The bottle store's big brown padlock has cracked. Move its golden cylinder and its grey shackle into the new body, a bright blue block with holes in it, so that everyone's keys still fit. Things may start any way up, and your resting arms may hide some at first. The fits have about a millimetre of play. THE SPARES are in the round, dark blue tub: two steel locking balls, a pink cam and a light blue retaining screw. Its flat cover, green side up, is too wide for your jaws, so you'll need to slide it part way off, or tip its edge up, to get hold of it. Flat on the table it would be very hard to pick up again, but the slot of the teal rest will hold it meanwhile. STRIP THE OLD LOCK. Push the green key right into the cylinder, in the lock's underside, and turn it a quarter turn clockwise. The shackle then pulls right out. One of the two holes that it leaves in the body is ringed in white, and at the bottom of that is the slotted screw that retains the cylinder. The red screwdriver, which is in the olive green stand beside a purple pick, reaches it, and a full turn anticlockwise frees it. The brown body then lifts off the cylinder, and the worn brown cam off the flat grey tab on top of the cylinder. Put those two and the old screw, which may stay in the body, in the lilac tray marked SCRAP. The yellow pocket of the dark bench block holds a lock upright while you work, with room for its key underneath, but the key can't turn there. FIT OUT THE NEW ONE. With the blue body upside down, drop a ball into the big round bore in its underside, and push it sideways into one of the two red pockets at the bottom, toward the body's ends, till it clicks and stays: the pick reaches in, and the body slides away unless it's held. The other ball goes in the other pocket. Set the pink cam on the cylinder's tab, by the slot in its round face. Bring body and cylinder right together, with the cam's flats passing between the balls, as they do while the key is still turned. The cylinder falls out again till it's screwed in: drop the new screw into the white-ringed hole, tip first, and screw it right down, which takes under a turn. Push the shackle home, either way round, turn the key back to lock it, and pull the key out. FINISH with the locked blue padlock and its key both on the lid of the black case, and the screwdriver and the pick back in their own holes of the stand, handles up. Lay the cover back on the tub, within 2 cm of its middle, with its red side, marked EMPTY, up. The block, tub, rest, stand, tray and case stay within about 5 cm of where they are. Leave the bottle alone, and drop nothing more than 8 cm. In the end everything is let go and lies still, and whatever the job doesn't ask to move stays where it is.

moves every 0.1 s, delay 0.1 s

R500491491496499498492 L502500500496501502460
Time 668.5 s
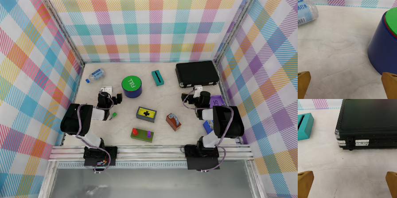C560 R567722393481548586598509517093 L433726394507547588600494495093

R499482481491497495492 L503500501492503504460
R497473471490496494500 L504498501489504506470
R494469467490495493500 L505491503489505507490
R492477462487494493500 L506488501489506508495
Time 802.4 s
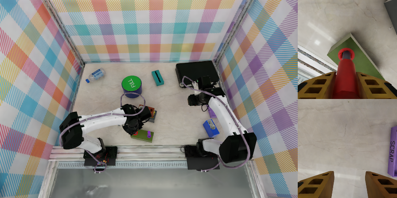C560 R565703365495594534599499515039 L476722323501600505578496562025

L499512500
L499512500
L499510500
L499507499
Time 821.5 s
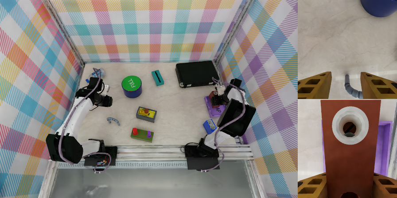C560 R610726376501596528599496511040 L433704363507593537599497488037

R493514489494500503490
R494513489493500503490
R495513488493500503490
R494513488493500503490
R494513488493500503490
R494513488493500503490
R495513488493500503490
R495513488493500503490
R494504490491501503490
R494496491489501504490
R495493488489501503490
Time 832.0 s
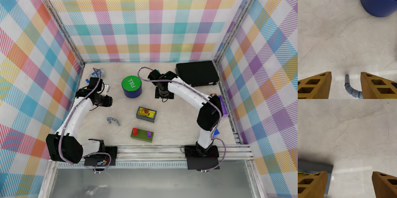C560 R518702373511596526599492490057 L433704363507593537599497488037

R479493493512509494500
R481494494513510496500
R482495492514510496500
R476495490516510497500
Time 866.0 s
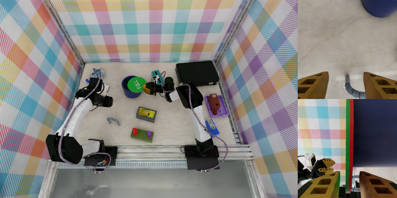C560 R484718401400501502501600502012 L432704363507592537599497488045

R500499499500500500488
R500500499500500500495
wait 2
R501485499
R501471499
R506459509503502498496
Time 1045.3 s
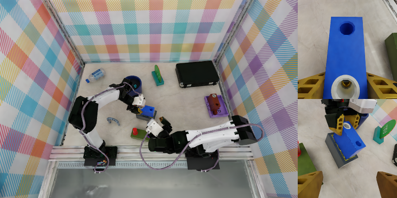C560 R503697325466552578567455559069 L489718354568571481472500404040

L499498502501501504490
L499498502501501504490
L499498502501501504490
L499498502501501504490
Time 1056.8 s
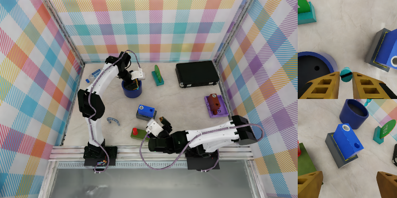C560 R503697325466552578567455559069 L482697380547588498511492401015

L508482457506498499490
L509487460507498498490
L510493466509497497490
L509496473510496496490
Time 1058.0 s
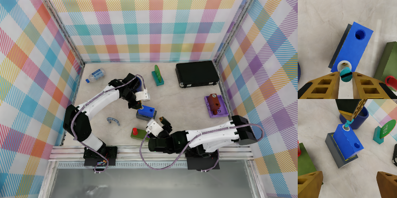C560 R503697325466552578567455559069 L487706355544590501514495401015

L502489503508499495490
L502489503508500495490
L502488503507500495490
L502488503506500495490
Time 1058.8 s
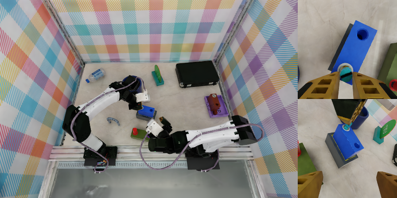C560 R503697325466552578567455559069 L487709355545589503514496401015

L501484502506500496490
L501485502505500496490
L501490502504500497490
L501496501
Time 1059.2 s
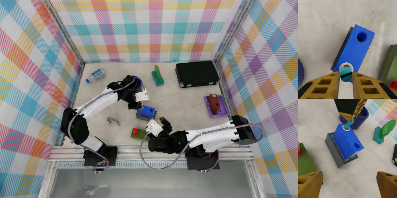C560 R503697325466552578567455559069 L487705355548588507514501401015

hold
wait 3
L499503500499500500490
L498506499498500499490
L497508499
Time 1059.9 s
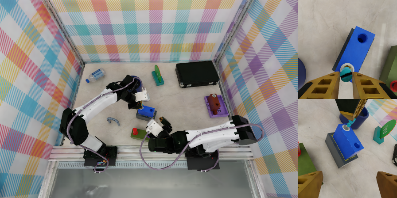C560 R503697325466552578567455559069 L487705355548588508514501401015

L498505500
hold
L501498502499500497490
L500498501499500497490
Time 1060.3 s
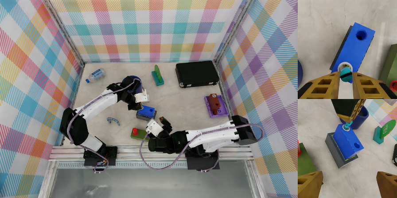C560 R503697325466552578567455559069 L487707355547588507514500401015

hold
hold
hold
hold
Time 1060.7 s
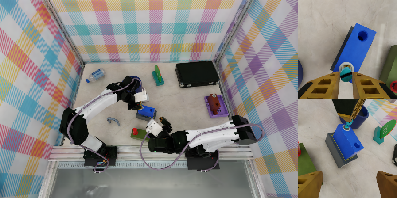C560 R503697325466552578567455559069 L487707355549587506515499401015

hold
hold
hold
hold
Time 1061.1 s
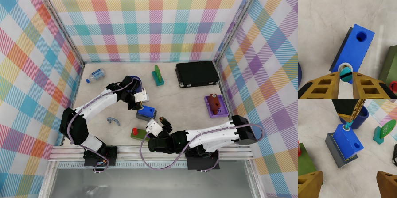C560 R503697325466552578567455559069 L487707355549587506514498401015

L499505501
L499509501
L499511502
L500510502
L501509502
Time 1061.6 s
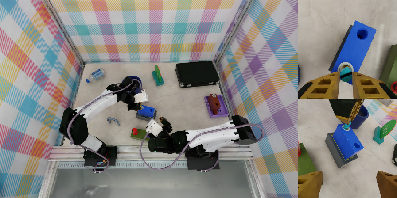C560 R503697325466552578567455559069 L486709355549587506514499401015

L501510501
L501511502
L501509502
L501507502
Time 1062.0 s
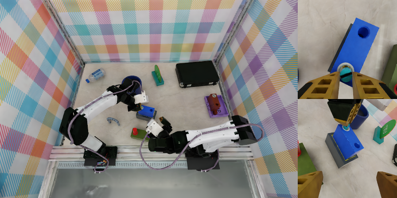C560 R503697325466552578567455559069 L486712355550587506514499401015

L501505502
L501505501
L500505500
L500505500
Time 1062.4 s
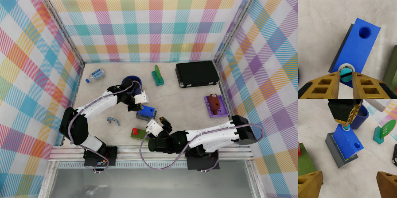C560 R503697325466552578567455559069 L486712355550586507514500401015

L500504500
L500504500
L500504500
L500504500
L500504500
L500503500
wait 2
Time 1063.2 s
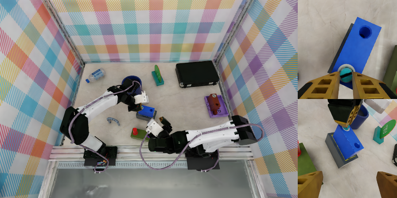C560 R503697325466552578567455559069 L487713355550586506514499401015

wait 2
L500500500500500501514
L500500500500499501514
L500500500500499501512
hold
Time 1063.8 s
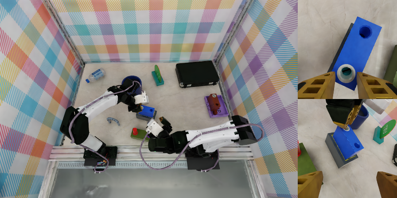C560 R503697325466552578567455559069 L487713355550587506514499401027

hold
hold
R508502509496503500500 L499487501
R516504519493507501500 L499475501
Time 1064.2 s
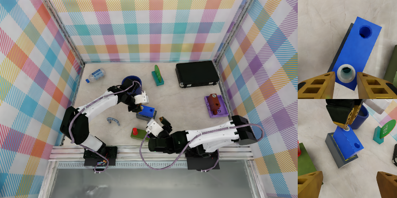C560 R503697325466552578567455559069 L487713355550587506514499401027

R526504527489510502500 L499472491500502504500
R533504530486511502500 L500473482500505507500
R532506524486509501500 L499482474499507509500
R533508521485508499500 L495487467498507511500
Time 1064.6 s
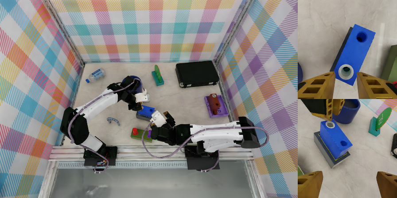C560 R511696336475559577578465552069 L488707352546589503510499401027

R534508519484507499500 L492490464499508513500
R533506519484506499500 L491489465500507513500
R533502517484506500500 L489488466501507513500
R532499516484505501500 L486487467502506514500
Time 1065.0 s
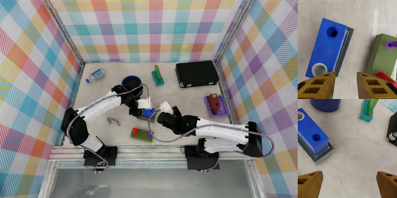C560 R523699345485570570584471547069 L487708341534594496501496400027

R531495516485505502500 L485487468502505514500
R531492515485505504500 L483488468503505514500
R531493514485505504500 L480490470503504514500
R529494513486505504500 L479490471503504514500
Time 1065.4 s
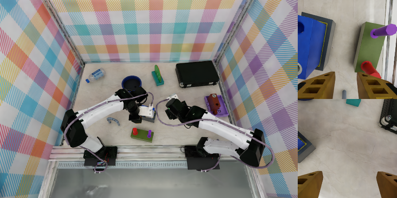C560 R536699354493579561590478539069 L485709331520598494493496400027

R530496511486505505500 L476495472503504515500
R530500511485505505500 L474500473503505515500
R528502510486505505500 L473502475503505515500
R526503508487505506500 L475509481503503512500
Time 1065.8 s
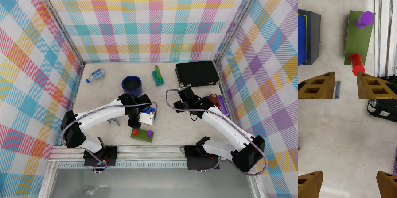C560 R549699360499586551595485528069 L482710323507600495486496401027

R522503505488504506500 L479511488502501509500
R519502504490504506500 L483512494502500506500
R514500504492502506500 L489509497503500503500
R506498502494500506500 L494504499503500501500
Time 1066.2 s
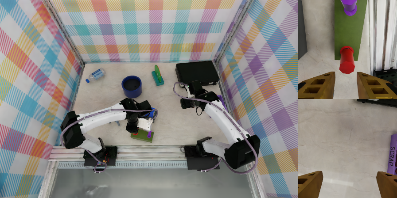C560 R559702363501591541597490521069 L477715320499600494485494401027

R504497501496500506500 L496500500503500500500
R503497501496500505500 L497497500503500499500
R505497501497501505500 L496497499
R505497502497502505500 L495497499
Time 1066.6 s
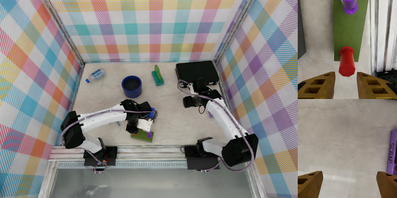C560 R562703364500593537598493518069 L478716320500600495485495401027

R504497502497501505500 L495496499
R503497502497501505500 L496496499
R503497502497501505500 L497497499
R501496501498501504500 L496499499
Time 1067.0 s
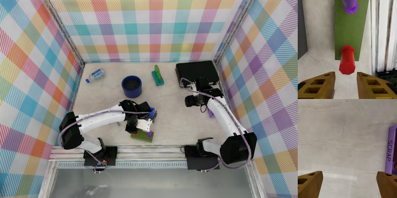C560 R565704364499594535599495515069 L477715320501600497484497401027

R498495501499500504500 L497501499
R496494500500499504500 L497501499
R496494500500499504500 L498500499
R497494500500499503500
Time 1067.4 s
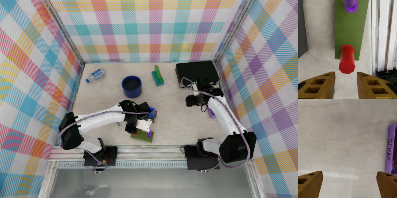C560 R565704365499594534599496514069 L477715320500600497485497401027

R497494500500499503500
R497495500
R498497500
hold
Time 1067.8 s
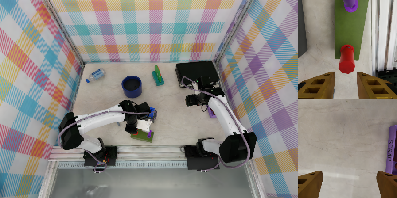C560 R565703365497594534599498515069 L476715320500600497485497401027

hold
hold
hold
hold
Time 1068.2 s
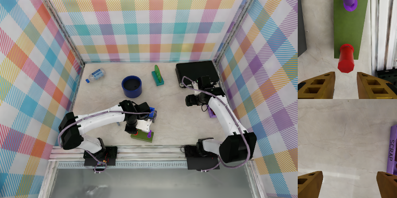C560 R565703364496594534599499515069 L476715320499600497485497401027

L501499500500500500540
L501500500500500500540
L501500500500500500521
L501499500
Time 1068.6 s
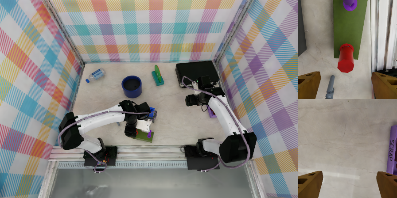C560 R565703365496594534599499515069 L476715320499600497485497401067

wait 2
L501508501499500500500
L502514501
L502519501498500500500
L503517501
L505516502
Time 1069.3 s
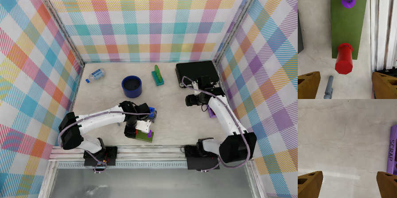C560 R565703365496594534599499515069 L475717319498600496485496401067

L506517502
L505519502
L504519502
L505518502
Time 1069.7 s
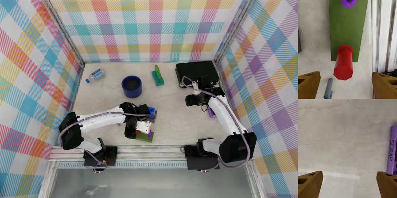C560 R565703365496594534599499515069 L475720319498600497485496401067

L505518502
L505516502
L505514502
L504511502
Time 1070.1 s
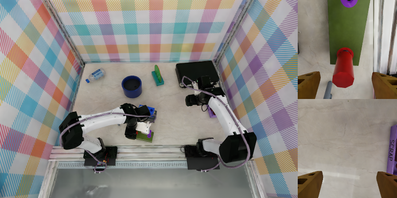C560 R565703365496594534599499515069 L475722319499600497485497401067

L504510501
L503510501
L503510500
L503508500
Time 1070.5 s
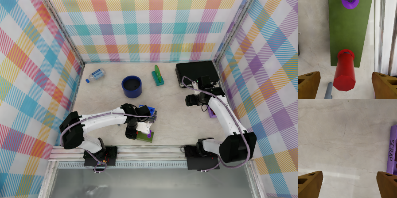C560 R565703365496594534599499515069 L476724319498600497485496401067

L502505500
L502502500
hold
hold
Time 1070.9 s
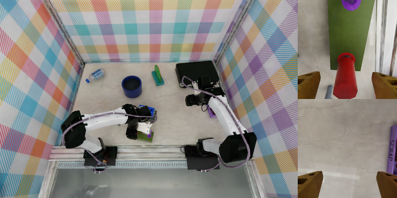C560 R565703365496594534599499515069 L477725320499600496485496401067

hold
hold
hold
L499500500499500500460
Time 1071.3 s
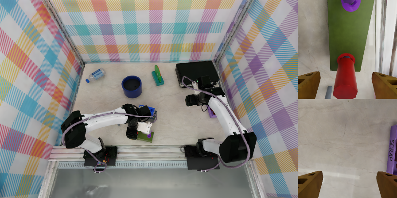C560 R565703365496594534599499515069 L477725319499600496485495401067

L499500500499500500460
L499500500500500500460
L500500499500500500472
L500500499500500500476
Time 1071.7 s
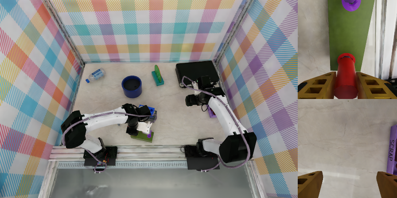C560 R565703365496594534599499515069 L476725320500600495485495401025

L500500499500500500477
L500500499500500500477
L500485499
L499470499
L500456501500497500490
L501446502501494499490
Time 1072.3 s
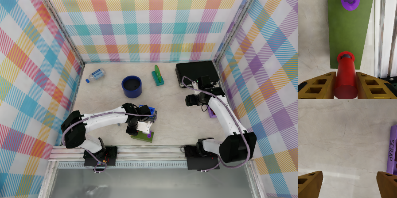C560 R565703365496594534599499515069 L477721320499600494485494401024

L500453504501486498490
L500462506501479498490
L497470506500474498490
L498472508500471498490
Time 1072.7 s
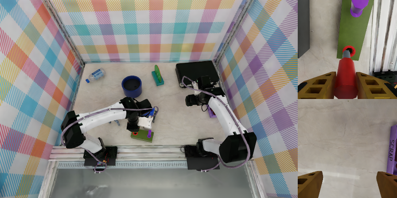C560 R565703365496594534599499515069 L478711322501600495498495400024

L501473509500469498490
L502474510500469497490
L502477510500469498490
L501480510499468499490
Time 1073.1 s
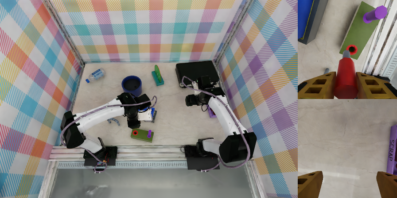C560 R565703365496594534599499515069 L479705325505600496525495403024

L502481510499468499490
L503481511499468498490
L502482511499468498490
L502482511499468499490
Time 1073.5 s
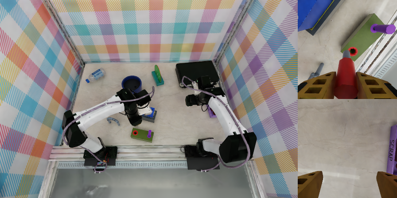C560 R565703365496594534599499515069 L480702329507600497551494414024

L502483512499468499490
L503483512499469499490
L502484512499468499490
L502484512499468499490
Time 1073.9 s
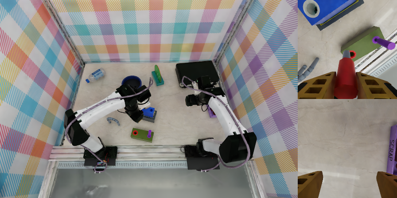C560 R565703365496594534599499515069 L481699333508600498573493432024

L502484512500468499490
L502484512500468499490
L501485512500468499490
L500485513499468499490
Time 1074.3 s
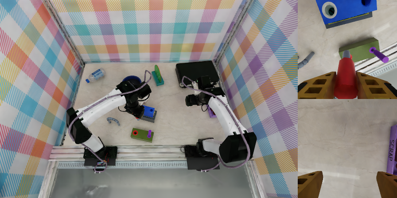C560 R565703365496594534599499515069 L482696337509600499589491456024

L500486513499468499490
L501486513499468499490
L501486513500468499490
L501486513500468500490
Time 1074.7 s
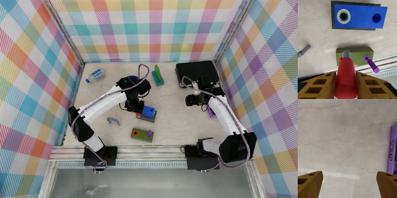C560 R565703365496594534599499515069 L483695341510600500598490483024

L500486513500468500490
L500487513500468500490
L499488513500468500490
L499488513500468500490
